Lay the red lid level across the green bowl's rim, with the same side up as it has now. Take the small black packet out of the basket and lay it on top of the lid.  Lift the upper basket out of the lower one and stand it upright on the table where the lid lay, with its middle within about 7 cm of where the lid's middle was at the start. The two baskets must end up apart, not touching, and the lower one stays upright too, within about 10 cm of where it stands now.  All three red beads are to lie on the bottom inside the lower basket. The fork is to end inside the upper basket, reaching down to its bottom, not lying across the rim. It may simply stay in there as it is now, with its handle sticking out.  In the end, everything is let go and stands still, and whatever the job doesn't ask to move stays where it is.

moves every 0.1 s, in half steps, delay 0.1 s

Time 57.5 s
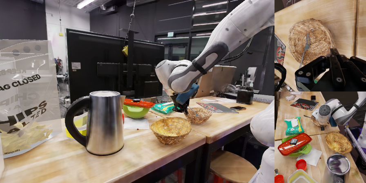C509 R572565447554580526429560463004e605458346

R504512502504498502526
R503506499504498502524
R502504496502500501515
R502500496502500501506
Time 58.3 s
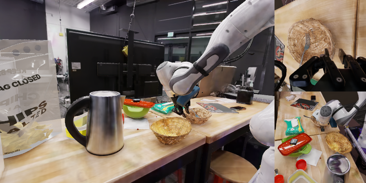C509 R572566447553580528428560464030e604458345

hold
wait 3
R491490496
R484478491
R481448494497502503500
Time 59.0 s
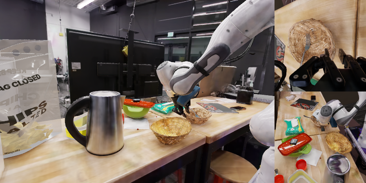C509 R572565447553580529428560464030e605458343

R481422494495506507500
R511412515489514511500
R540414534485520515500
R563440551483522519500
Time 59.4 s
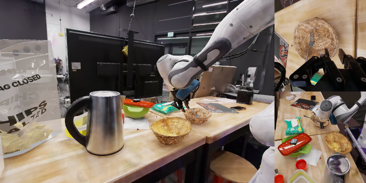C509 R572555449550582527424557469030e606458341

R572466557482524521500
R570484556482524521500
R545494541485516515500
R541502548486516518500
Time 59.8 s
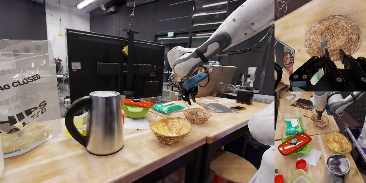C509 R585549457545588518415548477030e607458342

R541506552485516520500
R549508562486518522500
R538508558488514519500
R539510560490514519500
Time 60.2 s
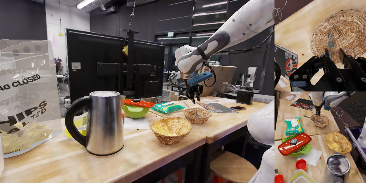C509 R594549464539591512410541484030e608458346

R541510563489516521500
R549510569490518524500
R539510560490514519500
R542510564491514522500
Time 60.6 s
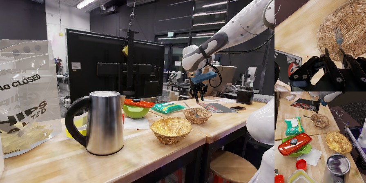C509 R603549471532595507406532492030e610458353

R543512566491516522500
R551510574492518525500
R541512563491514520500
R543514566493514521500
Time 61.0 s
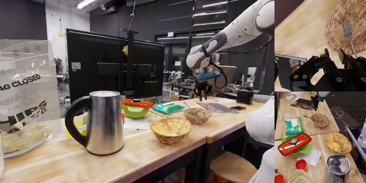C509 R612549479523597503403523501030e611459359

R544514569493514521500
R553514575494516524500
R542514564494512519500
R543526566496512520500
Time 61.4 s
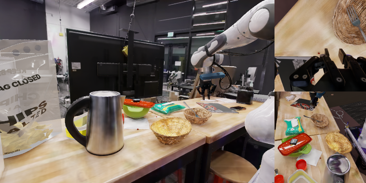C509 R621549487515599502402515510030e614460367

R543536566495514522500
R550542571497516523500
R539538562497512518500
R531556555496508516500
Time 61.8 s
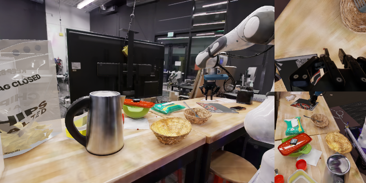C509 R629552494507600502402506519030e616462374

R520574550496504514500
R516586544497504512500
R514594539496502509500
R509590530496500509500
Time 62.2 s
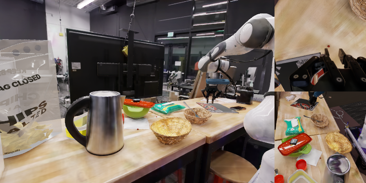C509 R634562499503600502403502523030e618465381

R504582526497500507500
R500566520497498507500
R496556514496498505500
R494550508496498505500
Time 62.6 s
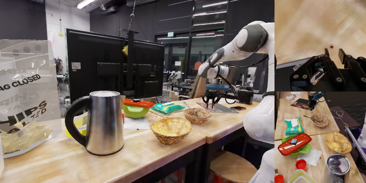C509 R635571501502600502403501524030e620468386

R493540506496498505500
R494536504496498505500
R495534502496498505500
R495534502496498505500
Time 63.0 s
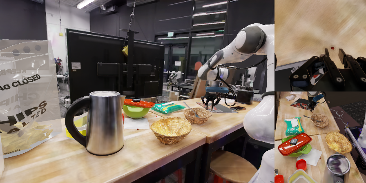C509 R635573502502600502403501524030e620469387

R493536501496496505500
R493536501496496505500
R493538501
R494536499
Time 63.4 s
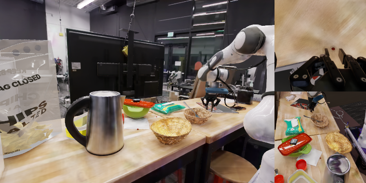C509 R635575502501600502403501524030e620469388

R492536499
R492532499
R492528499
R492524499
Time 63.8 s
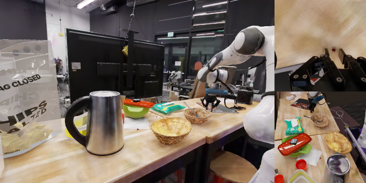C509 R635577502501600502403501524030e620470389

R494522499
R496520500
R497512501
R497506503
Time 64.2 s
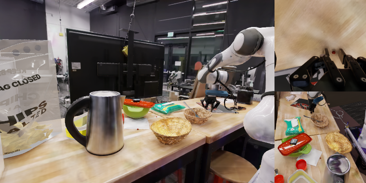C509 R635579501499600501403499523030e620470390

R497506503
R497506503
R497504503
R497504503
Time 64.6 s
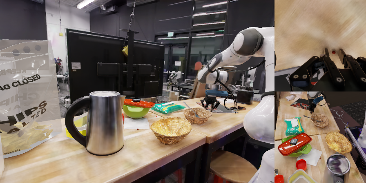C509 R635579502499600501403499523030e620470390

R497504503
R497504501
R500504500
R500504500
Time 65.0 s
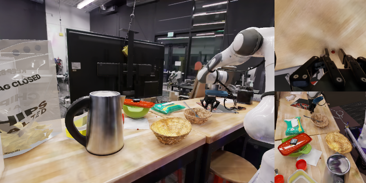C509 R634579502499600501403499523030e620470390

R500504500
hold
R501502498
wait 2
R501502498500502500470
R501502498500502500470
R501502498500502500472
R500502496498500499482
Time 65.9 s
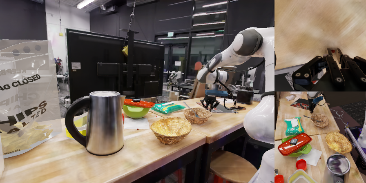C509 R634579502499600501403499523008e620470390

R502502496498500499492
R502502496498500499493
R502502496498500499493
R502502496
R502502496
R502502496
R502502496
R502492496
R502482496
R502454496
R502424496
R502394496
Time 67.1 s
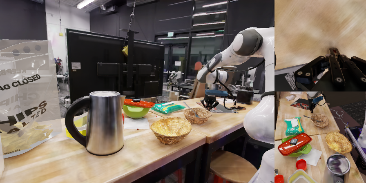C509 R634578502499600500403499523008e620470390

R502374496
R503384493
R502402490
R503432488
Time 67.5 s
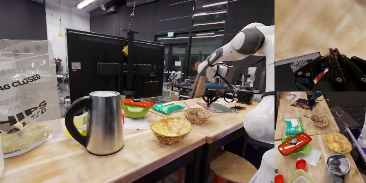C509 R634565503499600500403499523008e620469388

R503452488
R503464488
R503466488
R503466488
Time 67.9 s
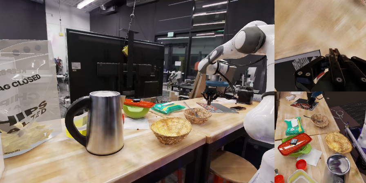C509 R634564503499600500403499523008e620468387

R503466488
R503468488
R504476491
R502488494
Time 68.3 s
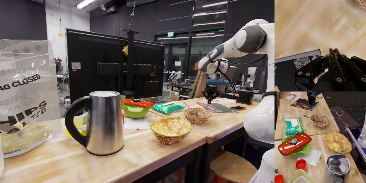C509 R634559502499600500403499523008e619468386

R502500496
R501506498
R501508498
R501508498
R501508498
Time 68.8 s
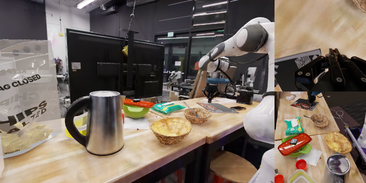C509 R634559502499600500403499523008e619467385

R502506501
hold
R503502503
R503500503
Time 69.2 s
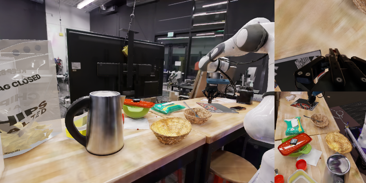C509 R634559501499600500403499523008e619467384

R503500503
R495494496
R486488487
R467480466
R449472446
R446470438
R439472428503500499493
R438478421
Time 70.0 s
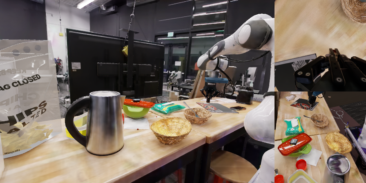C509 R627556496499600499402499522008e617464378

R436484416
R451490436
R449492435504500500493
R447496432
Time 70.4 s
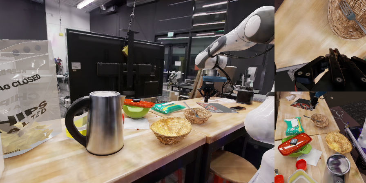C509 R619555486499600499402500521008e615461369

R438496426
R450494439
R446494438
R443494434504502500493
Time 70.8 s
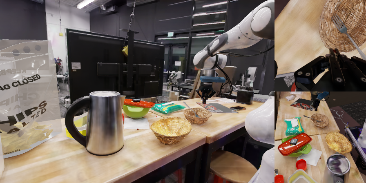C509 R611555477500600499402500520008e613459361

R435494429
R446494442
R445492440
R442492436505502504493
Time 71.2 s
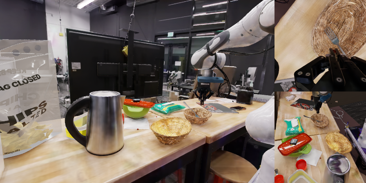C509 R603555468501600499402502519008e612458353

R432494430
R444494443505502504493
R443492441505502504493
R440492437505502504493
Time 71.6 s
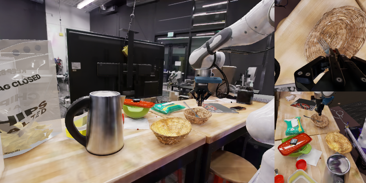C509 R595555460501600499402502518008e611458345

R432494430505502504493
R444494443
R443492441
R440492437
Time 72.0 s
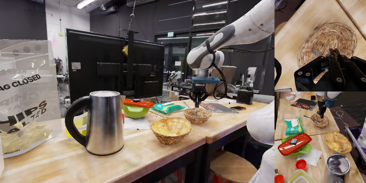C509 R587555451501600499402502517008e611458338

R432494430
R446492442
R445492440503502503493
R443492434
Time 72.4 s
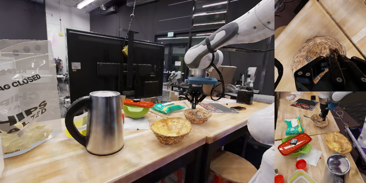C509 R579555443501600500401501517008e611459331

R434492426
R446492438
R446490433499502502493e516512452
R443492430e516514452
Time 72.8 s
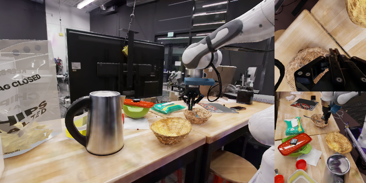C509 R571555435501600501401501516008e612460325

R433492422
R447492436
R448490432498502504493
R446490429
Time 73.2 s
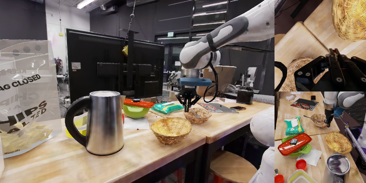C509 R563555427501600501401501516008e614462321

R436492421
R449492435
R448492432499502502493
R446492429
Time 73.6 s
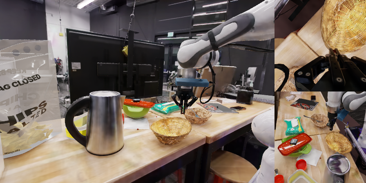C509 R555555418500600501401500515008e615463317

R436492421
R449492435499500502493
R449498435
R447506432
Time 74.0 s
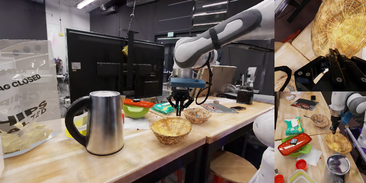C509 R547555410500600502401500514008e617464314

R437510423
R451508438
R454524444
R456540451
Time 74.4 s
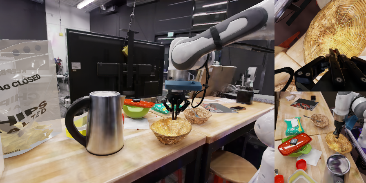C509 R540558401501600501401501514008e617465312

R461542459
R466552468
R471552477
R473552482
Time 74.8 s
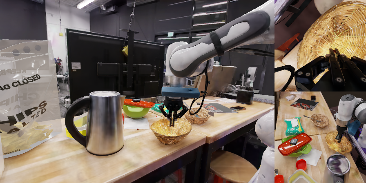C509 R537565396501600502401501514008e617465312

R475546483
R476532485
R477526488
R478522491
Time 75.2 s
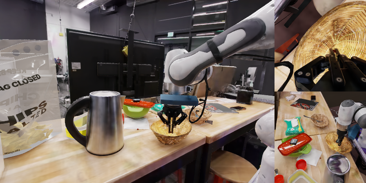C509 R536571395502600502401501514008e615464314

R480522491
R482520492
R482520492
R482520492
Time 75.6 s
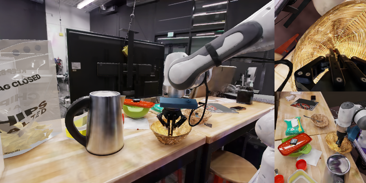C509 R536573395501600502401501514008e614463316

R482518492
R482514490
R482508492
R482504492
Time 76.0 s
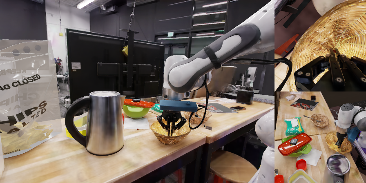C509 R535576395501600502401501514008e614463317

R482502492
R482502492498502504517
R482502492498502504517
R485500494498500504516
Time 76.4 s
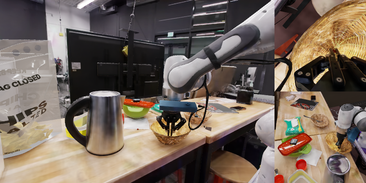C509 R534576394501600501401500514017e614463317

R490500498498500504507
R494498499
hold
hold
